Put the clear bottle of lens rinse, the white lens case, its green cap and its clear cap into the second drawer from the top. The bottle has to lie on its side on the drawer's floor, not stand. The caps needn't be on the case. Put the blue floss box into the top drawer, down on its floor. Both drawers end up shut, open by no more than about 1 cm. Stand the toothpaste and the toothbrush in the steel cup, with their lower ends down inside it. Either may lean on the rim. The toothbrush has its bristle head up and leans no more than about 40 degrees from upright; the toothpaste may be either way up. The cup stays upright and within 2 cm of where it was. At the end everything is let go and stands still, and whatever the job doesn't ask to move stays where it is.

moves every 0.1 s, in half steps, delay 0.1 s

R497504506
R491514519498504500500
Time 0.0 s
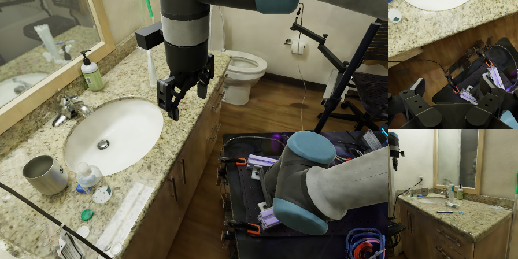C548 R495576339501600501565498576085

R480532542494510499500
R470554569490516499500
R464578600486524500500
R462600632482530500500
R468622663478536501500
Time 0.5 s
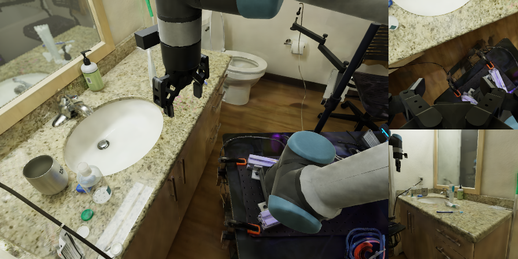C548 R492580344501600499568500573085

R480640691473542504500
R499656714473546508500
R507626671477538507500
R526634679477540509500
R549644686476544513500
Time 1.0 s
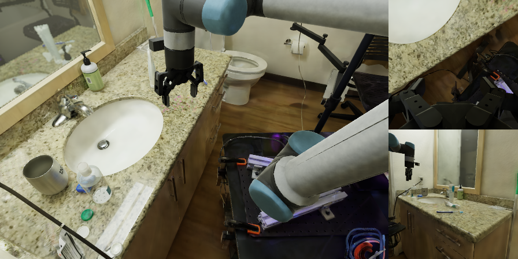C548 R488600373497599486583511555085

R577660704475550517500
R569630663482542516500
R593638664481544518500
R613642659483548522500
R638654660482554526500
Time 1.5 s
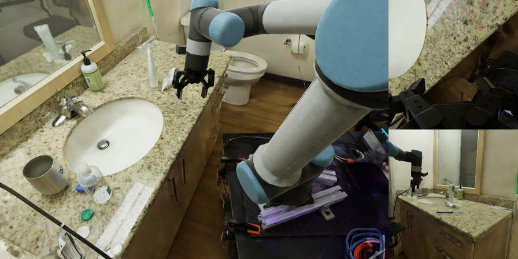C548 R497620401485596478592522534085

R616622623487544520500
R630624615489546523500
R639620602491546525500
R651624593492548527500
R658622584496550528500
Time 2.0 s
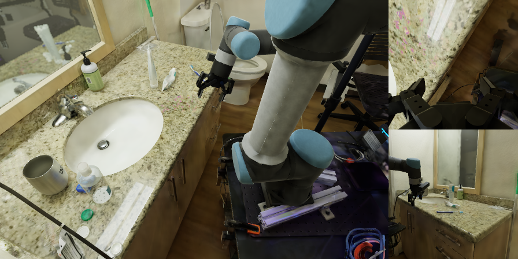C548 R516640421468592477593535509085

R654612568498550528500
R642598552501546524500
R622582537501540522500
R598566523502532518500
R571548514500524512500
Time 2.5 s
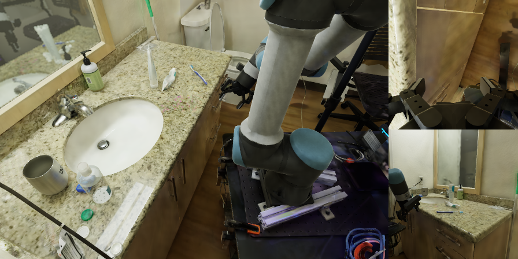C548 R538655432452587487587547487085

R544532504501514508500
R524518499499508504500
R510510497
R505506497
R501504496
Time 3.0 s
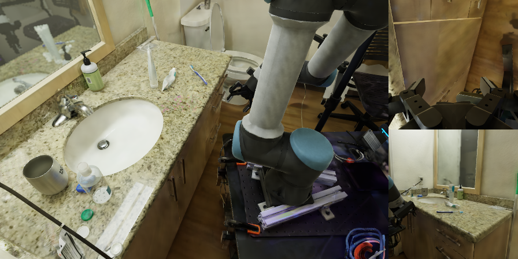C548 R545660434447585491584550480085

R499504496
R499504496
R499502496
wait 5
R502504516502502502500
R506516559506508503500
R512534621513518508500
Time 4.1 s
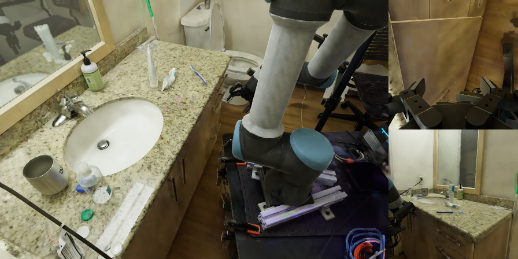C548 R545660434447584491584551479085

R517558684521526511500
R518584735526534516500
R516574694522528513500
R512592706524528517500
R507606701526528520500
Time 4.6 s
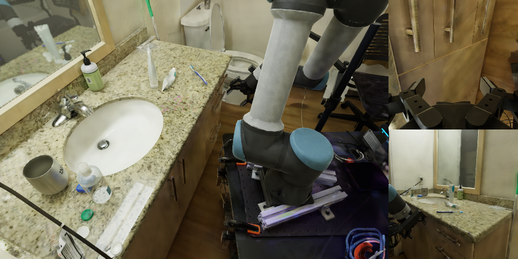C548 R547669459442581506578557474085

R503620696527528522500
R498620673525524522500
R496600631520520519500
R495570584514512514500
R495542550507508507500
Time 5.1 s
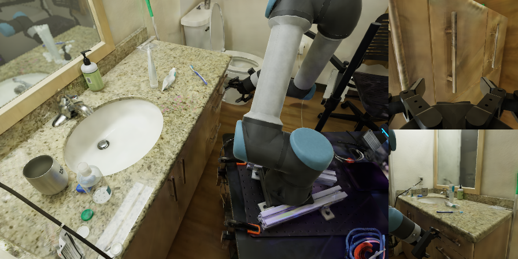C548 R548685485436573524568568472085

R496522526503504505500
R498512514
R499506508
R497502506
R497502504
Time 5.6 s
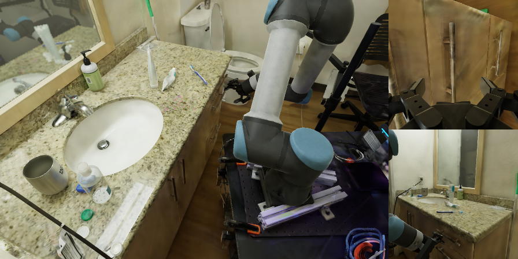C548 R548689489435571527565571472085

hold
hold
hold
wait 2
R494508501500500500460
R487516504500500500460
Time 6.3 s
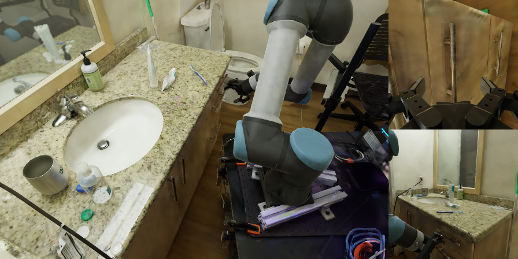C548 R547689490435571527565571472085

R481526507500500500460
R476532511
R472536510500500500460
R472538512500500500461
R477530509500500500475
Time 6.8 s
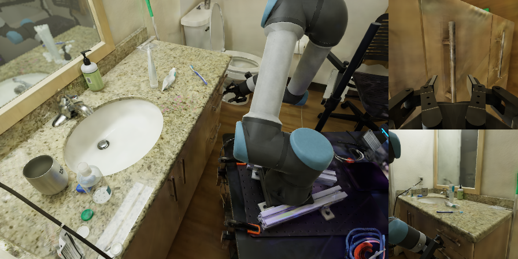C548 R544693491434571527565571472045

R477530509500500498475
R477532509500500498481
R474534511500500498494
R474536513
R472538512
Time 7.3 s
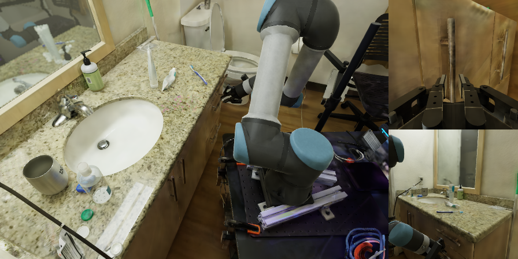C548 R541697492435571527565571473020

R472538512
R479530509
R491522505
R502516498
R519510493499500496500
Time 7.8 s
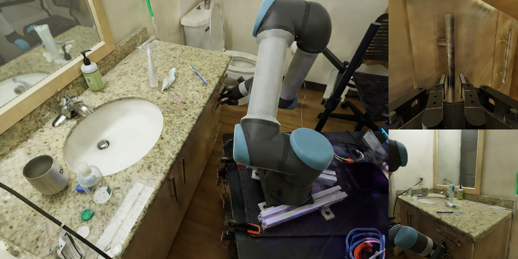C548 R537702494435571527565571473020

R530506488497500492500
R541504483495500489500
R547504480494500487500
R551504479494500487500
R554504477492500485500
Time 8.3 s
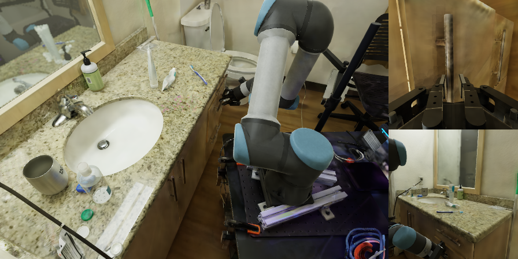C548 R540702493437573526568568472020

R554504477494500485500
R554504477492500485500
R554502477492500485500
R554502477492500485500
R554502477492502485500
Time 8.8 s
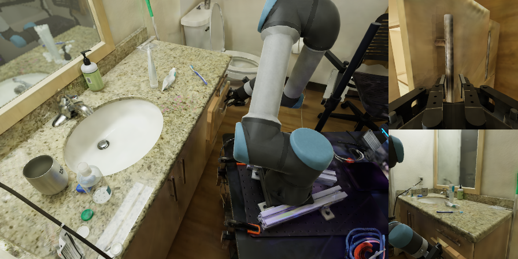C548 R547703490442578524572562470020

R554502475492502485500
R554502475494502485500
R554502477494500485500
R554502477494500485500
R554502477494500485500
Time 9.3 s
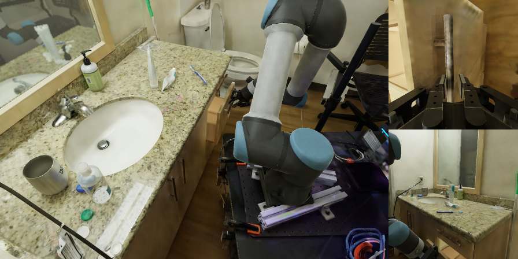C548 R554703487448582522576557468020

R554500475492500485500
R554500475494500485500
R552500475494500485500
R552500475494500485500
R552500477494500487500
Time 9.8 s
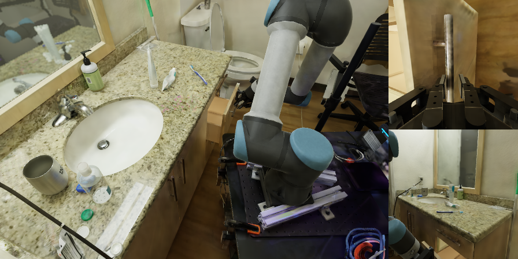C548 R561703484454587519580550467020

R552500477494500487500
R552500477494500487500
R552500475494500487500
R552500475494502487500
R552500475494502487500
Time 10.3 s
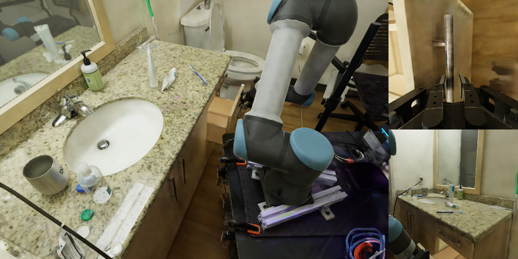C548 R568703481460590517583543466020

R552500475494502487500
R552500477494500487500
R541488479495500489500
R532476484495500491500
R524464487497500494500
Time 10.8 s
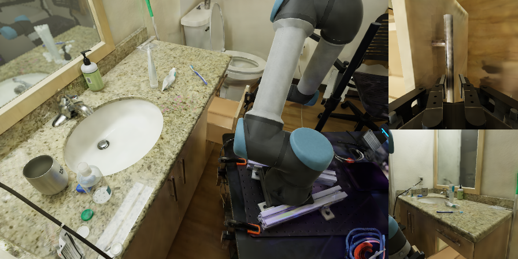C548 R575702478466593515586537465020

R519456491
R515458492
R511456495499500496500
R505456497497500495500
R500454498497500494500
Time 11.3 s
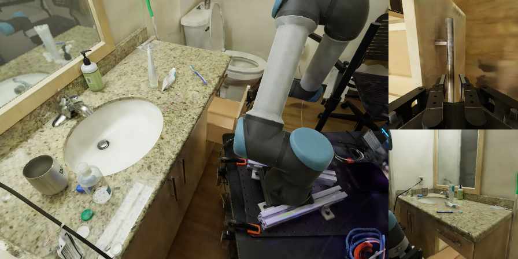C548 R577697477468594514587535464020

R498452498497500494500
R496456499497500494500
R492458501495500491500
R485458504495500489500
R481458507496500487500
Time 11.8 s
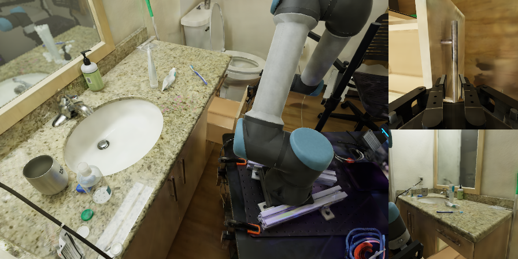C548 R577691477471595512588531464020

R479458509496500487500
R481464509495500489500
R476472511496500487500
R472478512494500487500
R466484515494500485500
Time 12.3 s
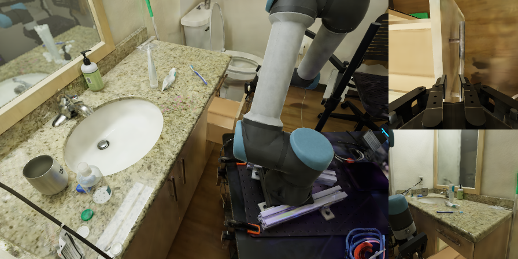C548 R574686479477597509589525463020

R461486517494500483500
R466488515496500485500
R465490517496500485500
R463492517494500485500
R461494519494500485500
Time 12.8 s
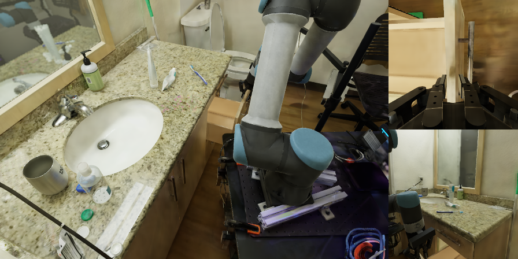C548 R569684481483598507591518462020

R459496519494500485500
R464498515494500487500
R464506513494500487500
R464510513494500487500
R464516515494500485500
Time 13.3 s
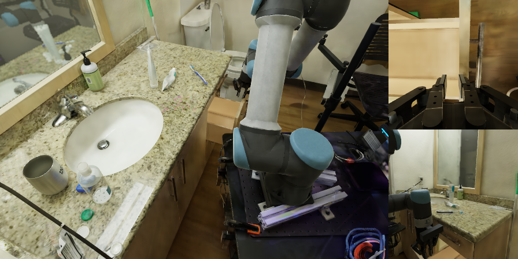C548 R563684484491600504592510462020

R462520515494500485500
R470518512496500487500
R477524509495500489500
R485532506497500494500
R492540503497500495500
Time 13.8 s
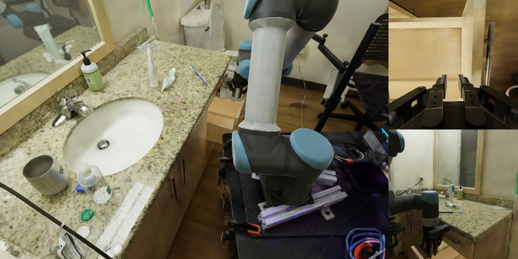C548 R557686486498600501592503462020

R494546501
R496540501
R504530499
R510518497
R517510494
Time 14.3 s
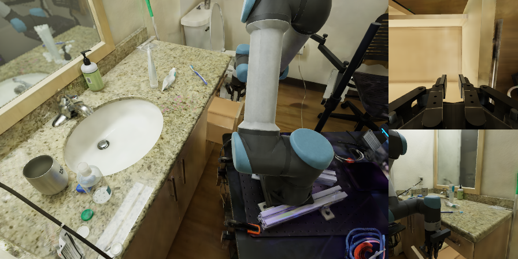C548 R556692486499600500593501462020

R521504493
R524504489
R526502487
R530500486
R534500485
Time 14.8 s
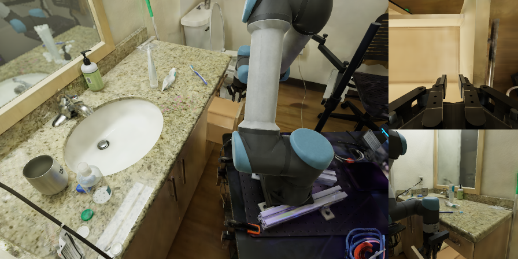C548 R558693485499600500592501462020

R541498483
R545498482
R549498480
R551498479
R551498479
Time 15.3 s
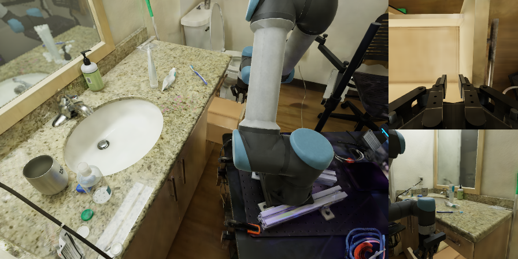C548 R564693483499600500593501462020

R551498479
R551498479
R541498483
R541498483
R541498481
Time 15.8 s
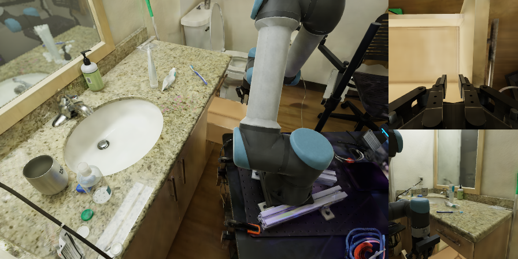C548 R571693480499600500593501462020

R545498480
R549498480
R549498479
R551498479
R551498479
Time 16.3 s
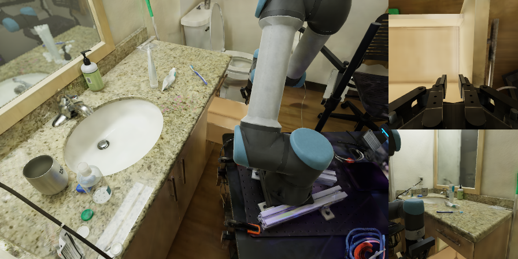C548 R576693478499600500593501462020

R541498483
R541498481
R541498481
R545498480
R547498478
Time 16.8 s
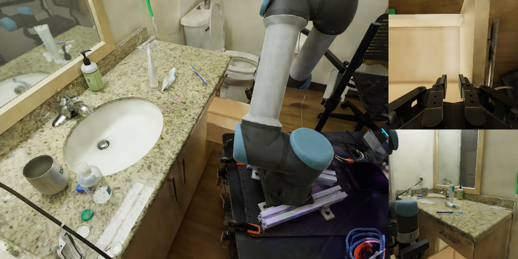C548 R583693475499600500593501462020

R549498479
R549498479
R551498479
R541498481
R537498483
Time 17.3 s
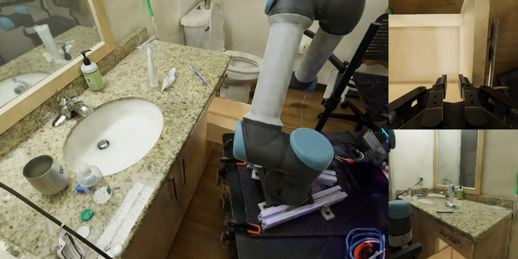C548 R589693473499600500593501462020

R534498485
R524486489
R513474494
R503464496
R498460500
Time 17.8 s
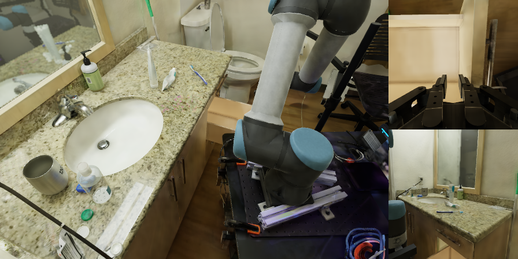C548 R593692471499600500593501462020

R492458501500502498540
R488456502500500498540
R483454504500500498540
R481454505500500498540
R485464504500500498540
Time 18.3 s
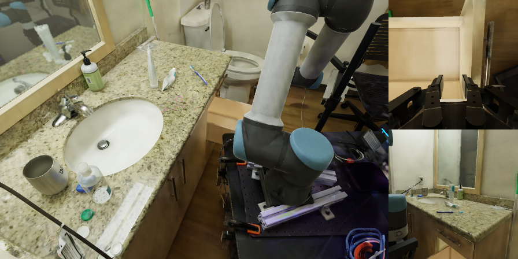C548 R591686472499600500592501462038

R491474505500500500540
R495484503500500500525
R500490502500500500525
R500492502500500500519
R500494502500500500506
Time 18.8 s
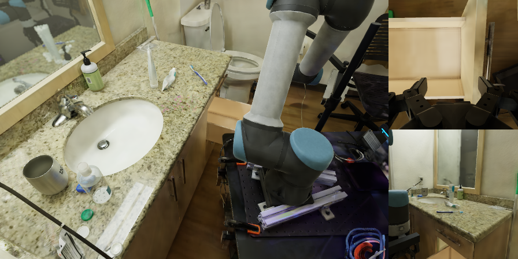C548 R590683472500600500592500462082

R500494500
R500496500
hold
hold
hold
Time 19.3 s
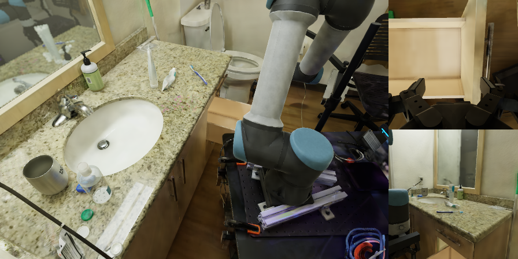C548 R590682472500600500592500462085

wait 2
R492498499500496500500
R469482494502486502500
R432460483505470507500
R387434468511450512500
R344410448514430518500
R306392425519412521500
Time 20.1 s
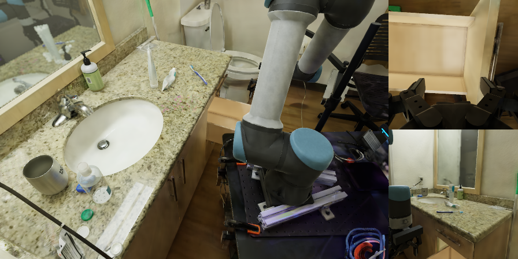C548 R583678471497600502596503472085

R279378401523396523500
R322404413520416519500
R313402394521408521500
R306404372525402522500
R347424394520422517500
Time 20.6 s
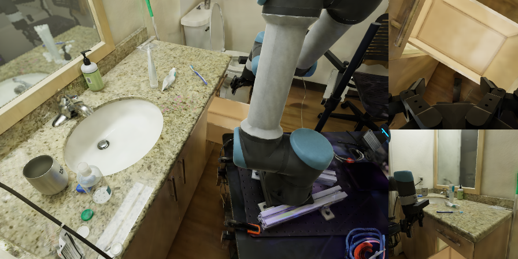C548 R555662459484598508597514519085

R334422370524412519500
R334424354528408520500
R329424333531402522500
R334428324533402523500
R354440331532408520500
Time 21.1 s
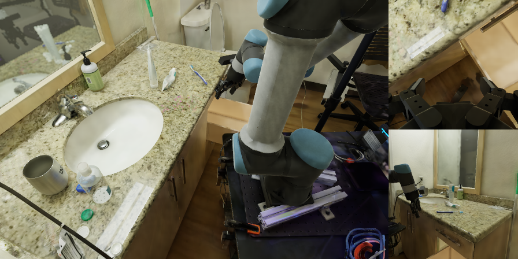C548 R529649439469595510576518563085

R381454350528424518500
R415468385520442513500
R446482424513462510500
R470490454507478505500
R485496476504488503500
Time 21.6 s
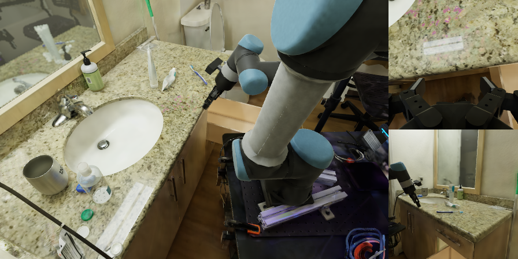C548 R513642420458590510548513587085

R494500487
R497502492
R499502494
R499502496
hold
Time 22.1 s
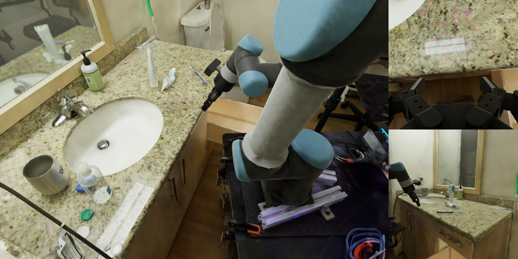C548 R511642417457590509543512589085

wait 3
R482500496499496504500
R436496481502480512500
R367492452504458527500
R292482409506430543500
R230472352508406560500
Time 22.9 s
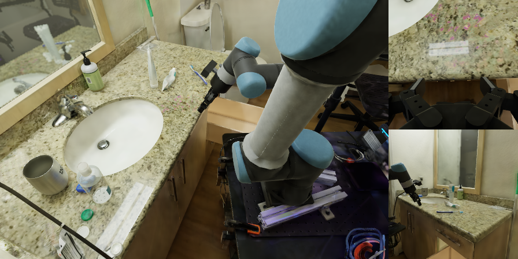C548 R504642414452588506535514593085

R274474368505420551500
R253466313504408561500
R322474353502432545500
R306466296500420557500
R359474339500440542500
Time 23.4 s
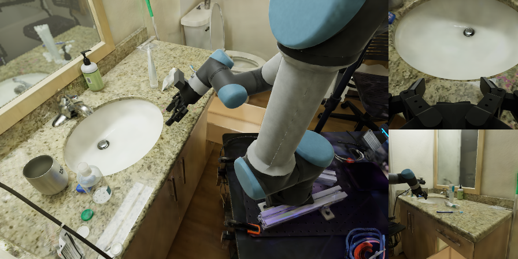C548 R469638392432571482489515598085

R346464283497426554500
R388472329496444542500
R386464283493432550500
R400462258491428553500
R424468302492442543500
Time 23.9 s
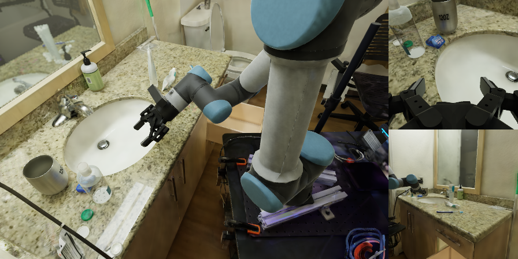C548 R450634367427555459457510590085

R440470306490446541500
R460476349491458533500
R476484394493472523500
R485490435496482516500
R492494467499490508500
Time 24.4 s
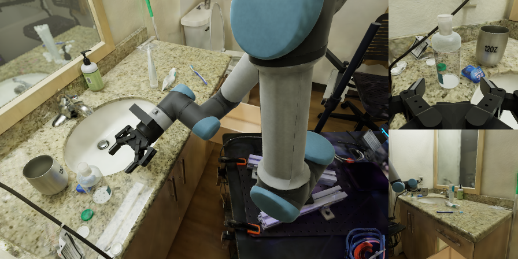C548 R440629336433536435431502572085

R494496485499496504500
R497498495
hold
hold
hold
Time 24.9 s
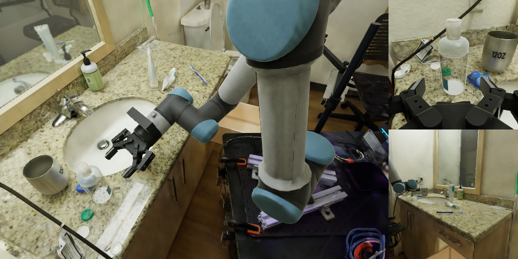C548 R439629333434534433429500570085

hold
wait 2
R491504493
R484508486
R475510476
R472512472
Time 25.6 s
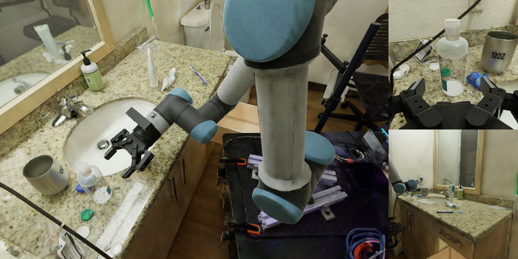C548 R438629333434534433429500570085

R470514470
R468516467
R468518467
R468518467
R468518467
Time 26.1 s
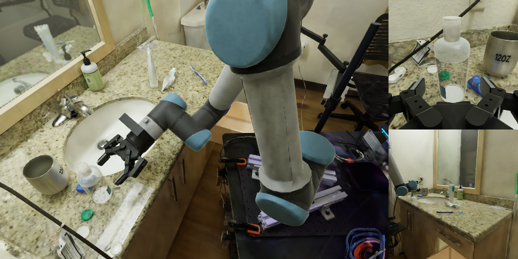C548 R433631328434534433429500570085

R468518467
R468518467
R470518468
R474514472
R479512477
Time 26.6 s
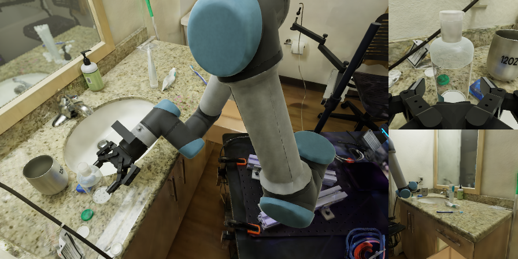C548 R429634324434534433429500570085

R486508484
R491506491
R497504495500500500460
R498502498500500500460
R500502498500500500460
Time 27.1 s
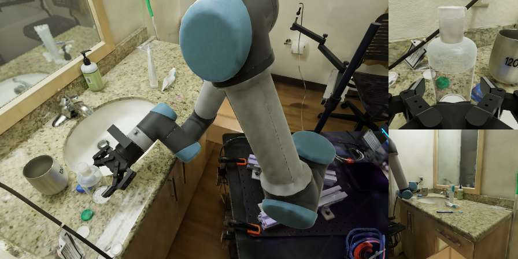C548 R426635321434534433429500570085

hold
R500502498500500500460
R500502498500500500460
R500502500500500500460
R500500500500500500460
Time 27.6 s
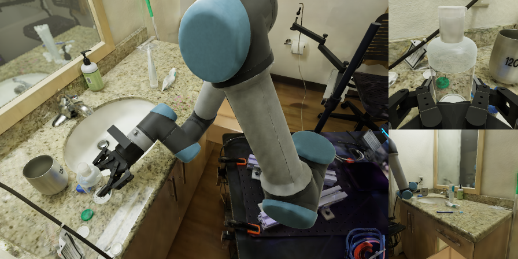C548 R426635321434534433429500570055

R500500500500500500460
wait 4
R500488500
R500476500
R500466500
R500456500
R500452500
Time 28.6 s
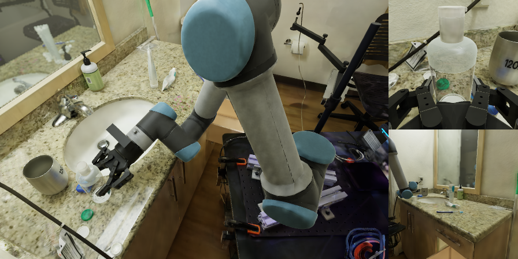C548 R426633321434534433429500570055

R502448500
R502446500
R502446500
R500458500
R500470500
